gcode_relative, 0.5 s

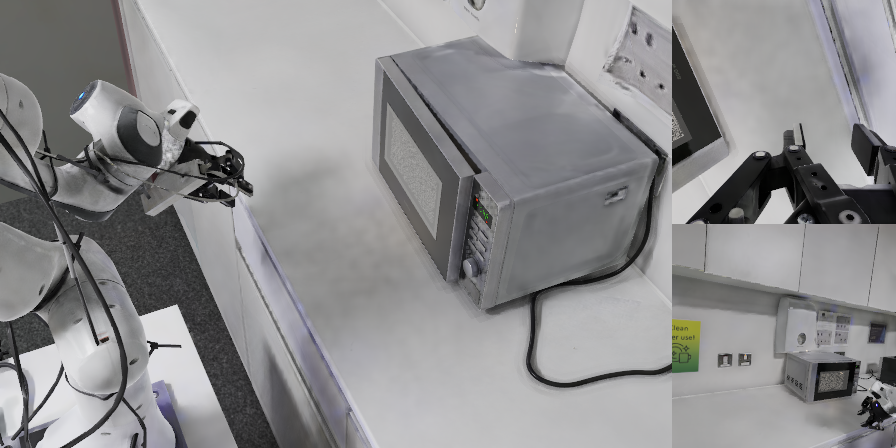R 305 293 74, 65 -10 -75, -68 37 -64, 41. Camera 1 -807 1080, 30 66 -69, 91 -41 0

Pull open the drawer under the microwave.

G91 G1 X-12.9 Y38.6 Z-45.4 A-5.9 B-5.5 C5.5 S37.1
